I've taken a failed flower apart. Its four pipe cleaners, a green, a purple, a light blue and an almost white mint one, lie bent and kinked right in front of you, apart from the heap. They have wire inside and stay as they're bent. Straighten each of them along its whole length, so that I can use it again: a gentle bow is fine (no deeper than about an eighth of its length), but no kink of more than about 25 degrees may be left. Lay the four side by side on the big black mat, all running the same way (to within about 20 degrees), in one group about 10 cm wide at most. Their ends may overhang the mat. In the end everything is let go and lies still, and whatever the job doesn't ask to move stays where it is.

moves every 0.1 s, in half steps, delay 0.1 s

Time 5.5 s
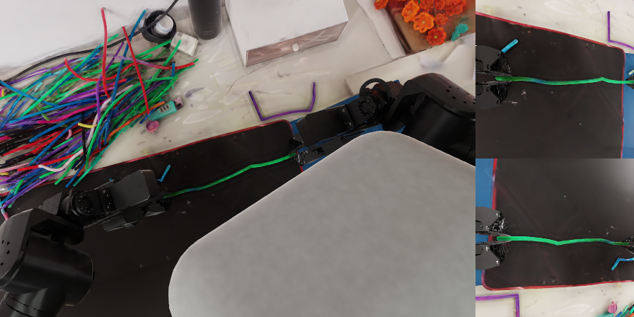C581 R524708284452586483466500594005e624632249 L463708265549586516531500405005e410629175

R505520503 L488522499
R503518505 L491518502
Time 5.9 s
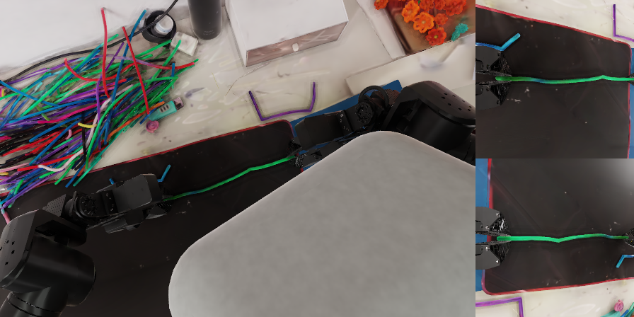C581 R524711283452586484469500595005e623633247 L463712263548586515530499405005e411629175

R503504505 L495502505
R503502505 L495500505
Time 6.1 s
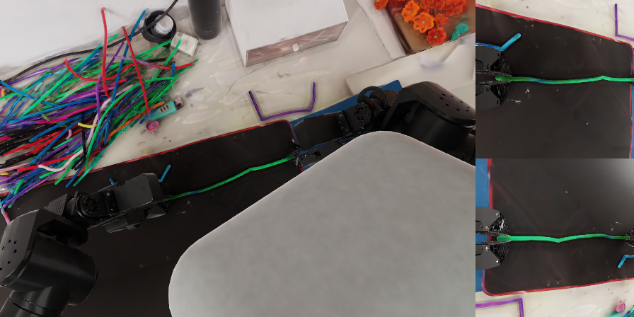C581 R524711283452586484469500595005e623633247 L463712264548586515530499405005e411630175

R503502503 L495500505
R503502503 L495500503
R503502503 L495500503
R501502504 L495500503
R501502502 L495500503
L496500501
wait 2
R501500502500500500514 L498500501500500500514
R501500502500500500510 L498500501500500500511
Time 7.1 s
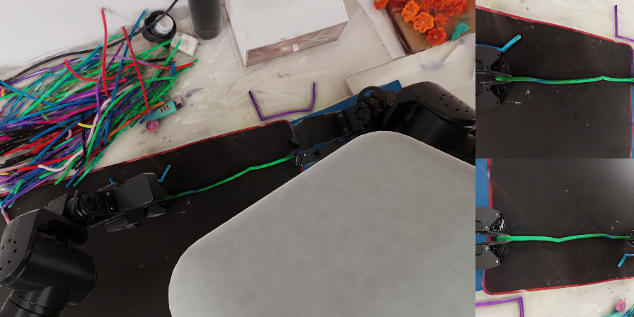C581 R524711284452586485470500595005e623633247 L462712264548587515530500405005e411630175

R502500500500500500508 L498500501500500500508
R497498495 L504498499
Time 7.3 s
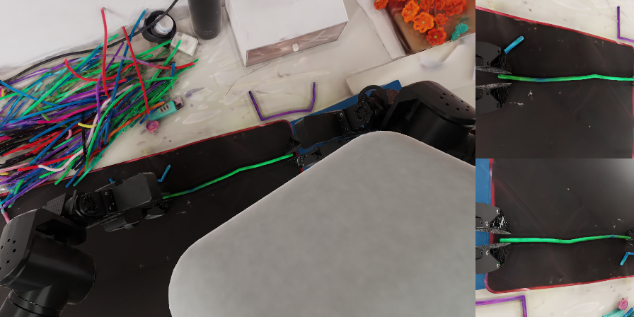C581 R525712284452587485470500595013e623633247 L461713264547587515531500405013e411629175

R499500496 L504498499
R499498498
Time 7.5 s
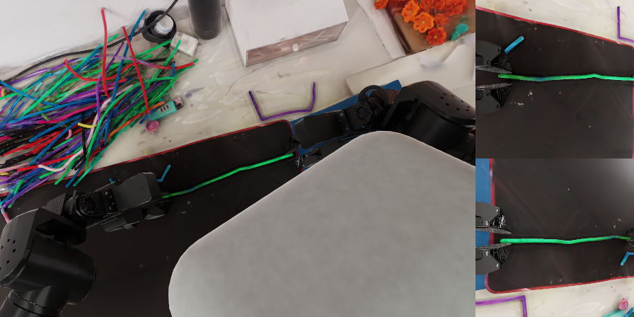C581 R525712284452587485470500595013e623633247 L461713264547587515531500405014e411629175

hold
R492482498500496500500 L500484500500504500500
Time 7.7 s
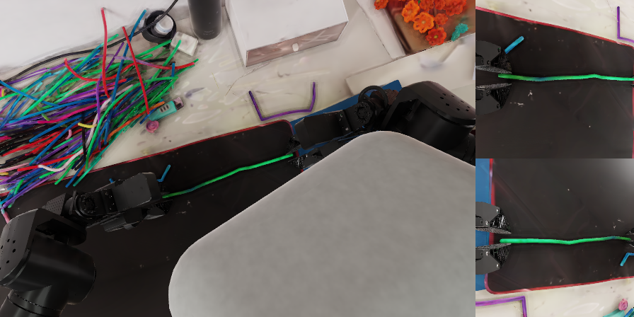C581 R525712284452587485470500595013e623633247 L461713264547587515531500405014e411629175

R484466498 L496470501500506500500
R445456498502482500500 L475462508502526500500
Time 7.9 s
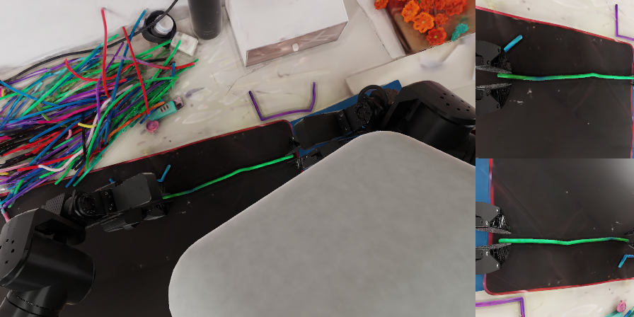C581 R524710284453587484469501595013e622633248 L462711264548587514529499404014e410629176

R411456494500468500500 L458462512502546500500
R378464492501460502500 L437474519501556502500
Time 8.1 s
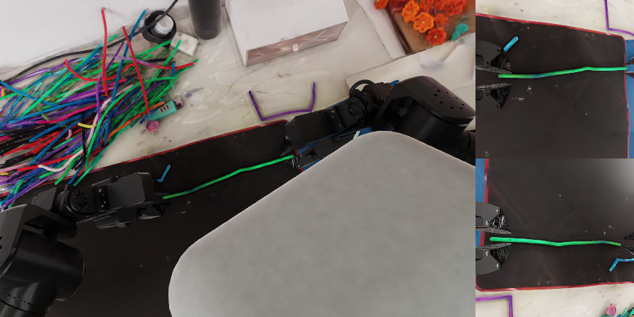C581 R519706282455587480462501592013e618635252 L460707264550586508517500401014e407627178

R369476496503458503500 L433484518501562502500
R366486491501456502516 L433494518500564502524
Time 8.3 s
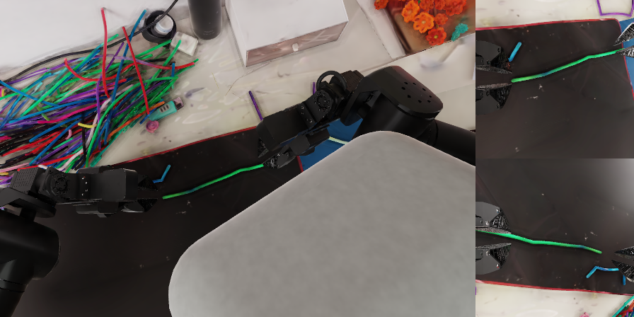C581 R507703281457587474449501586013e608639260 L454704265550586497494500400014e404625185

R368492493502456500516 L433498520500562502524
R368500493502456500513 L438502524502562500518
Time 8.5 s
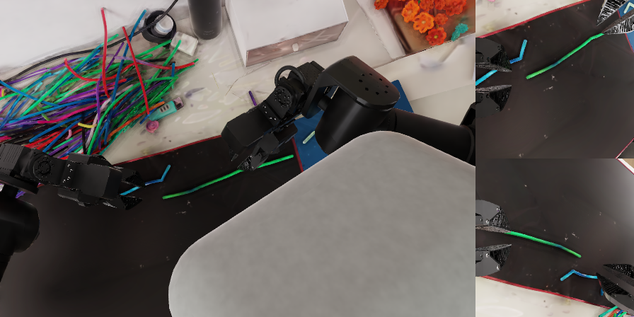C581 R493702280461586467436501577021e596642268 L448703266548586485471500404025e403626193

R368502493502454500505 L436504523502564500507
R380510494500458498500 L443508521500560500500e511496612
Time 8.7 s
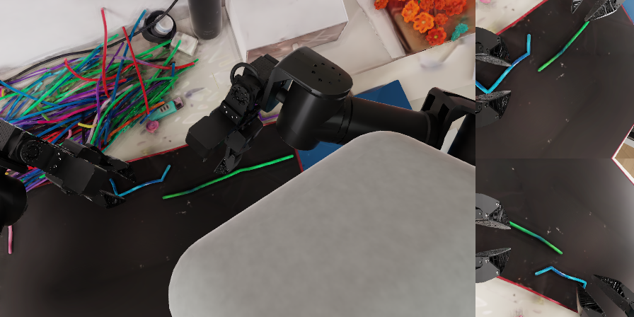C581 R480702278467586462424500565029e581642274 L441703267543587475449500414036e405628202

R388514494502464499500 L449510522500554500500e513486611
R422516497502474499500 L460512513499538504500
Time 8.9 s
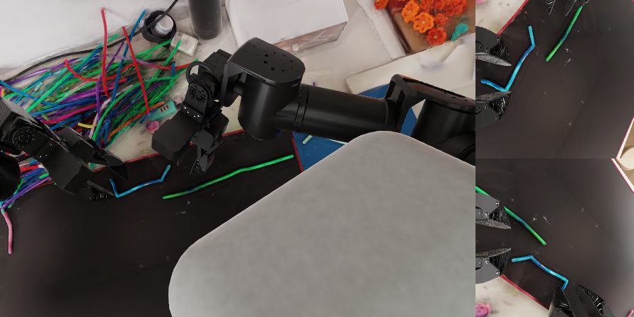C581 R468703277473586457415500553029e567640278 L436704268537587466432501427037e406627213

R451514500500484498500 L477512511500524502500
R480512505500494498500 L491508504500512500500
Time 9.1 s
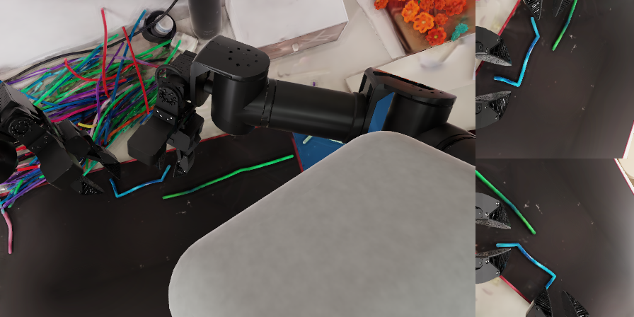C581 R461704276477586455411500546029e558638280 L432705270532587462423500436037e407627220

R491504502e491488512 L498504501e497490514
Re499490510 Le493490504
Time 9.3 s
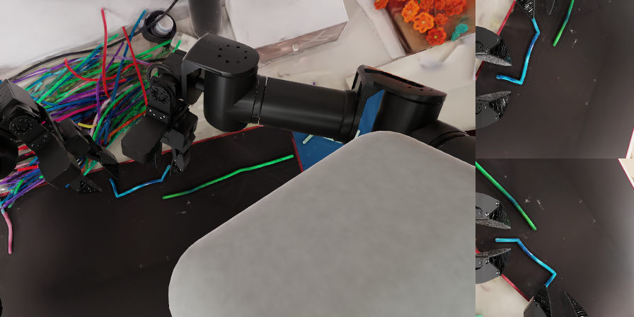C581 R459705277478586455410500545029e555637280 L432706270531587461421501438037e408626223

R501500504 L497500497
hold
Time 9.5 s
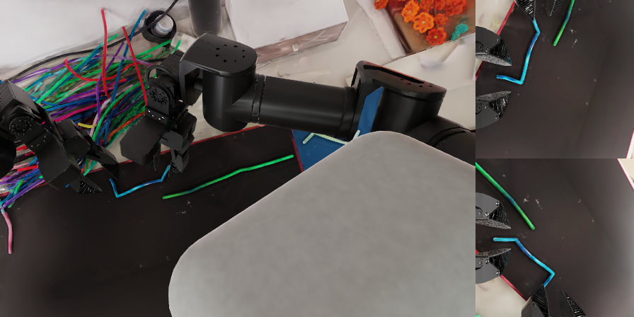C581 R459705276478586455410500544029e555636281 L431706270531587461421500439037e408626223

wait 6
R501508502 L501508502498502500500
R501516504 L505518503498504500500
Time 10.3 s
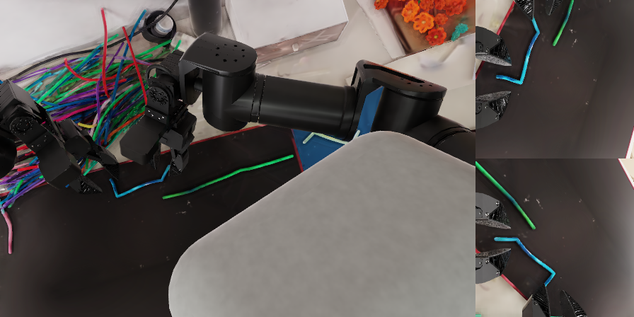C581 R459706277478587455410500544029e555636281 L431706270531587461421500439037e408626223

R500524502 L505526503
R498526500 L502532500498502501500e507490529
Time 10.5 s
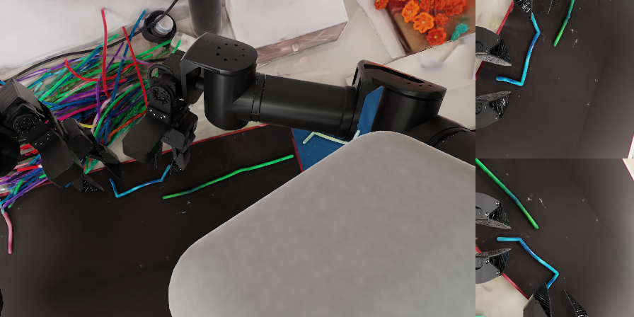C581 R459708278478587456411500545029e554636281 L432708270530587460420500440037e409626225

R499522496e494492509 L498526500e499484527
R499518496e497490512 L491518496
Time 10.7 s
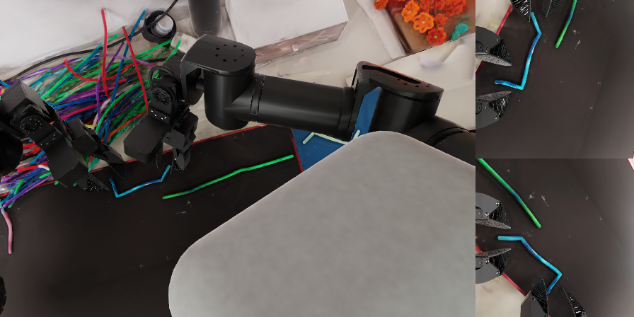C581 R459710278478587455411500545029e554636281 L433711271531586460420501440037e410626228

R501512502 L495512497
R501508502 L500510498
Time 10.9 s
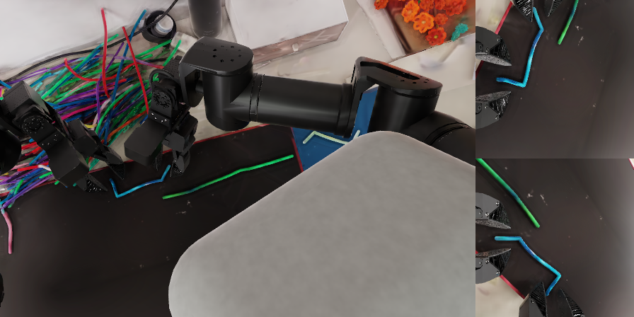C581 R459712277478587455411500545029e554635282 L432712271530586459420499440037e410625229

R500504498500500500471 L500506500500502500463e495488511
R499504498500500500471 L498506500500502500463e493484511
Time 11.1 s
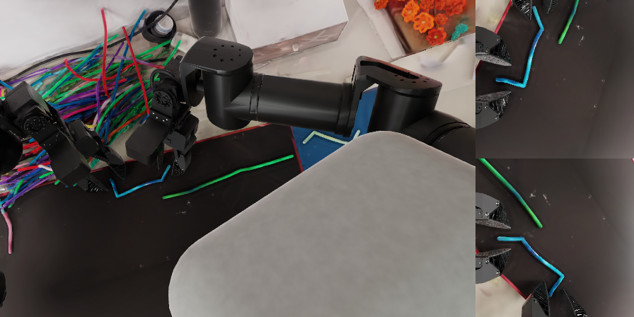C581 R459712278478587455411500545025e553635282 L433713271530586459420500440033e410624230

R499504498500500500479 L493502496500502502472
Re498492508 L495502495500500502492
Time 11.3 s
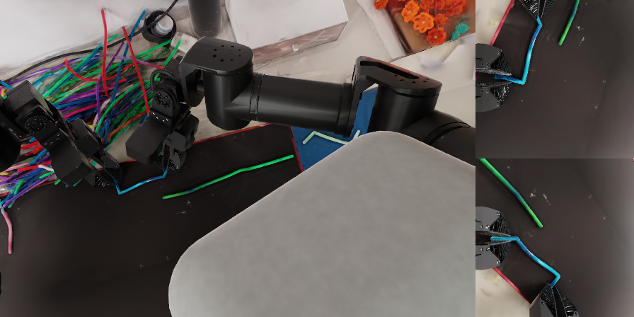C581 R459713278478587456411500545005e553634282 L433713271530586460419500441007e410623231

Re500492508 L499502498500500500495
L500502498500500500495
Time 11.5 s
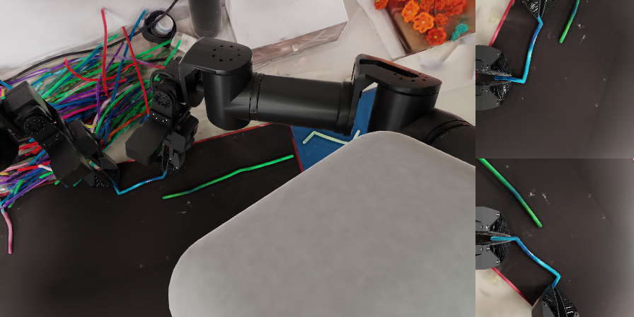C581 R459713277478587455411500545005e553634283 L432713271529587459420499441006e409623231

hold
hold
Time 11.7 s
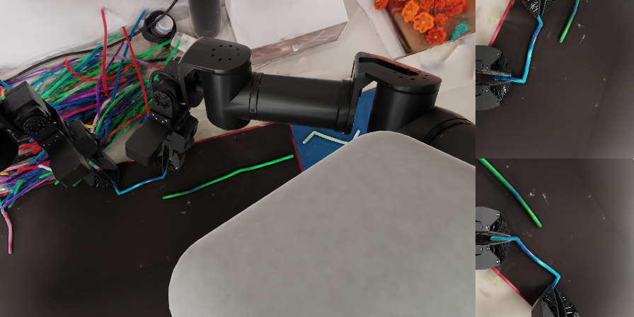C581 R459713277478587455411500545005e553634283 L432713271529587459419500441006e409623231

hold
R508486500500502500496 L506488500500494500496
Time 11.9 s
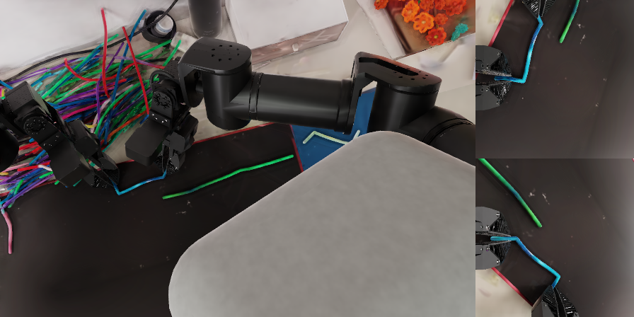C581 R459713277478587455411500545005e553634283 L432713271529587459420499441005e409623231

R516474502500506500496 L513476499500490500496
R538468503500516502496 L529470501500474498496
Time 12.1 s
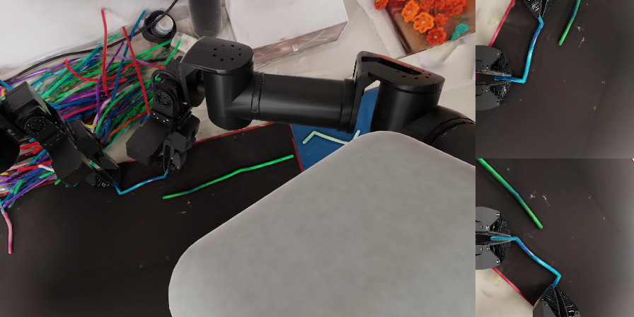C581 R460711278478587456411501546005e556634284 L433712271530587460421499438005e408622229

R561472503500526502496 L542472504500460500496
R578480501498532501496 L552480499500452500496
